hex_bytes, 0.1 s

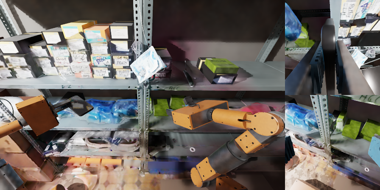R 155 353 385, -33 56 76, 92 -1 40, 87. L -362 391 460, 69 2 73, 2 -100 1, 10. Base. Camera 367, 0 59 81, 100 -1 0

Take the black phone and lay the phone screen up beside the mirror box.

7BD7338418338137D300670076B8CA80B7857F3FFF800800800
